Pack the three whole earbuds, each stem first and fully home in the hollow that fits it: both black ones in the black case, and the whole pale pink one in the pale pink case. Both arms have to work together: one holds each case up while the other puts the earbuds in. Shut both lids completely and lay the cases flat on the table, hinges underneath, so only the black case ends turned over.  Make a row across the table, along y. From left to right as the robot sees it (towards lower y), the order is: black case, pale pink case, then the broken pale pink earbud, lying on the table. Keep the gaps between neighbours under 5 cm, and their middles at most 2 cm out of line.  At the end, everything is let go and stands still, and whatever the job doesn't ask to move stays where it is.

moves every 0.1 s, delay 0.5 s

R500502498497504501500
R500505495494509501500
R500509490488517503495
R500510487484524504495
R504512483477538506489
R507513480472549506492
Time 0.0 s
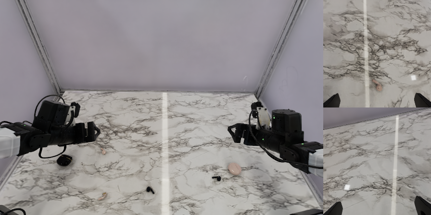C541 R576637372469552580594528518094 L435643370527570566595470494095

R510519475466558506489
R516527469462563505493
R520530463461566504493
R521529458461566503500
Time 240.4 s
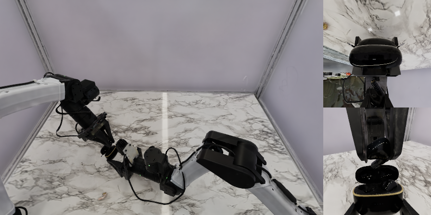C541 R458654354410506543543497590052 L462637352562573473541499591017

L510511497494498490500
L508513498495499493500
L507514499496499494500
L505514498497499496500
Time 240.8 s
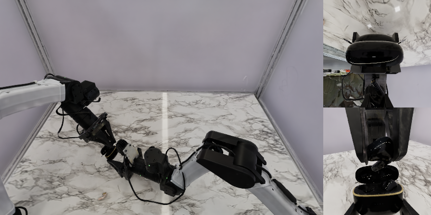C541 R458655354410506543543497590052 L464637352567569472541498591017

L504515498497499497500
L503515498497500497500
L503512498497500497500
L503512497496500497500
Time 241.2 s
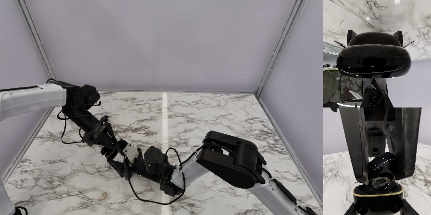C541 R458655354410506543543497590052 L465639351571564471540497592017

L502511496496500498500
L502509496496501498500
L502508496496501498500
L502508495496501498500
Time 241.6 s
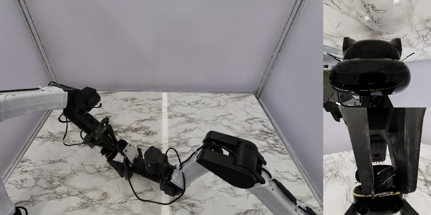C541 R458655354410506543543497590052 L466641352572564472539496592017

L502507495496500498500
L502506495497500498500
L502504497
L502501499
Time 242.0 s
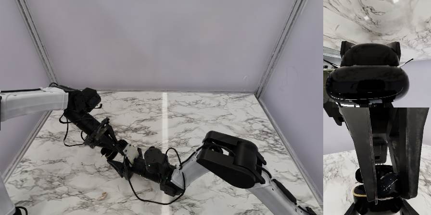C541 R458655354410506543543497590052 L466642352572563472539497592017

hold
hold
hold
hold
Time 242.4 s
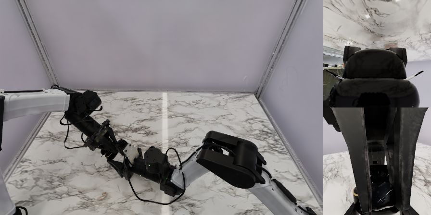C541 R458655354410506543543497590052 L466644351573562470539499592017

hold
hold
L498500500
L498501500
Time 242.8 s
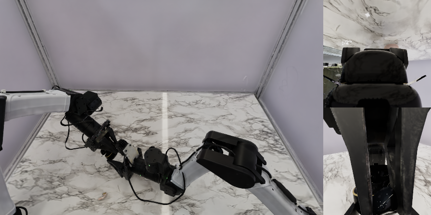C541 R458655354410506543543497590052 L467644351573561470539499592017

L497502501
L495502502
L493503503
L492503504
L491503505
L489503505
L488502506
L488501505
L488500505
L487501506
L487501507
L488501507
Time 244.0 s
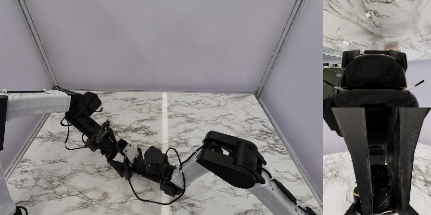C541 R458655354410506543543497590052 L466645351574561470539499592017

L488502507501499503500
L488502508502499504500
L488502508502499504500
L489502508502499504500
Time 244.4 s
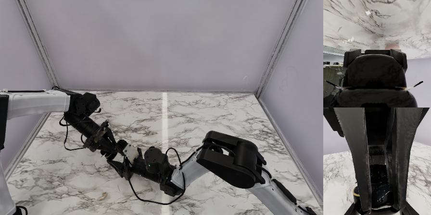C541 R458655354409506542542497591052 L465644351575558468540498592017

L489503508502499504500
L491503506502499504500
L494504505502500503500
L496504504502500503500
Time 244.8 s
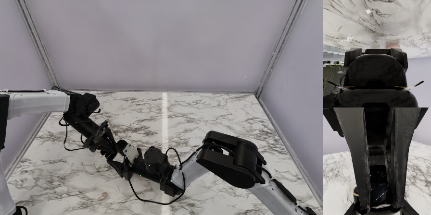C541 R458655354409506542542497591052 L465644351575558468540498592017

L498504503502500502500
L499503502
L500502501
L501502501
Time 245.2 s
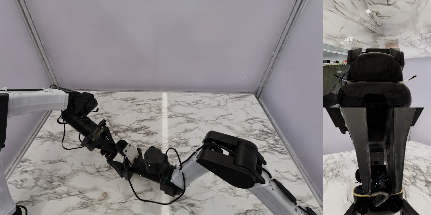C541 R458655354409506542542497591052 L463644352575558469539499592017

L502501501
hold
R500498501
R500498500
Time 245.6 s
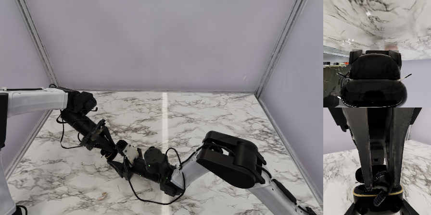C541 R458655354410507542542497591052 L462644353574560469539499592017

hold
R499498499 L502500499
R499498500 L501500498
R499498500 L501500498
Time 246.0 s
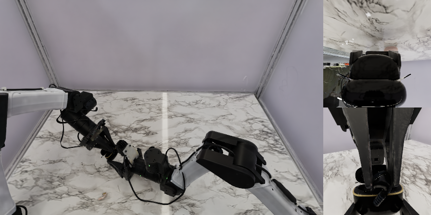C541 R458655354410507542542497591052 L462644353574560469539499592017

R499498499 L501500498500500500500
R499498499 L501500498500500502500
R499498499 L500500498501500504500
L500500497502500506500
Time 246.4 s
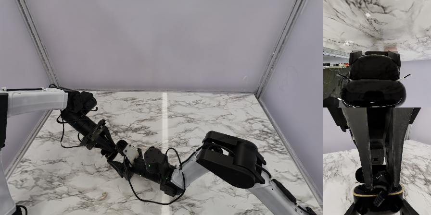C541 R458655354410507543543497590052 L462645353574561470539498592017

L500500498503500509500
R500498500 L499499499505500511500
L498497499506500512500
R500498500 L498495499507500513500
R500497500 L497494500507500513500
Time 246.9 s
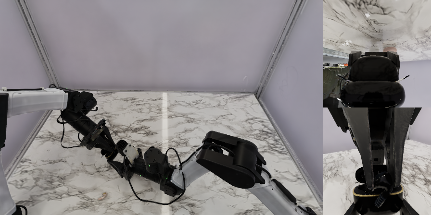C541 R458655354410507543543497590052 L462645353573561470538499592017

R500497500 L497494502507500514500
R500498501 L496494503508499514500
R500498501 L496493503508499514500
R500498501 L495493502508499514500
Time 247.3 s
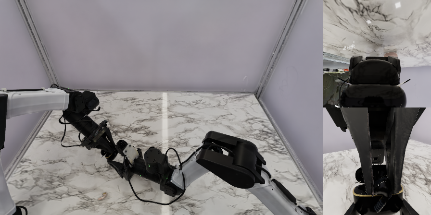C541 R458655354410507542542497591052 L462647353567568472539500592017

R500498500 L495493503508499515500
L494493503507499515500
L493492502507498515500
L493492502507498514500
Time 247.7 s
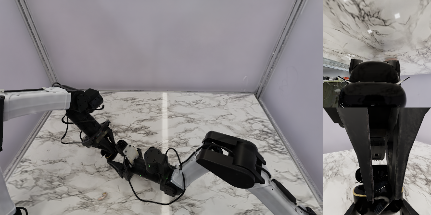C541 R458655354410507542542497591052 L463647352559576475540499592017

L492492501507498513500
L492492501506499511500
L492491502505499510500
L491491502504499508500
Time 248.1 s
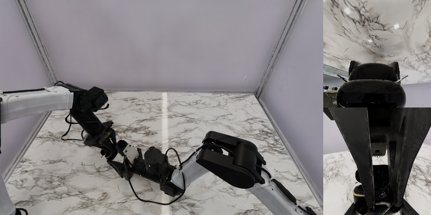C541 R458655354409506542542497591052 L463648353551584478541499591017

L492491501503499507500
L492492501503499505500
L492492501503499505500
L492493501503499504500
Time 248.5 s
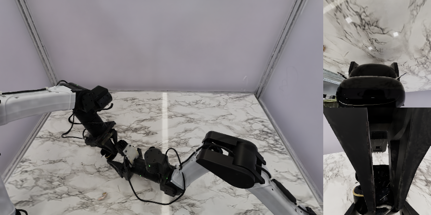C541 R458655354409506542542497591052 L463648352544588482541498591017

L493494501502499503500
L495496500
R500502500 L497498500
R500502500
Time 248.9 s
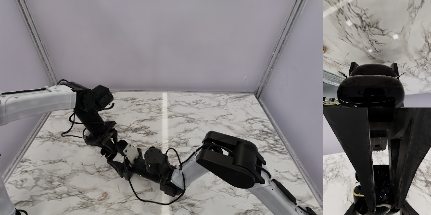C541 R458655354409506542542497591052 L463647353542589483540499591017

R500502500
hold
L502500499
L502500499
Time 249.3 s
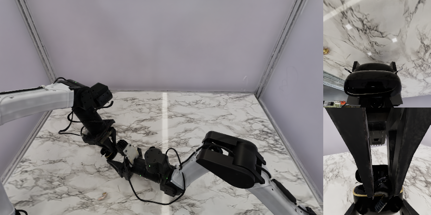C541 R458654354409505542542497591052 L461646353539591486540497592018

L502500499
L503500498
L503500498
L503500498
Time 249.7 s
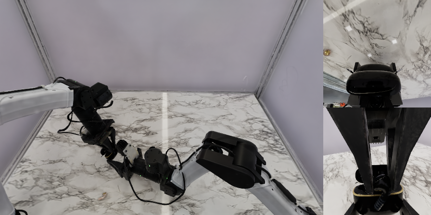C541 R458655354409506542542497591052 L461646353538591486540498592018

L503500498
L503500498
L502500499
L503499499
L503499498
L503494498
L503490498
L502486498500502499500
L501482499502503499500
L500480500505507499500
L498480500507512499500
L496482499511518499500
